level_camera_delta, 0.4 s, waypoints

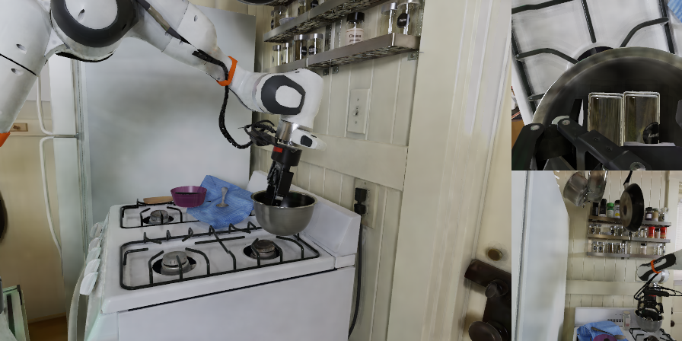R 49 232 799, -24 97 -1, -14 -3 99, 87. Camera 361, 1 18 98, 100 -4 0

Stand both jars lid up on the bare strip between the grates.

R513515501501498512499
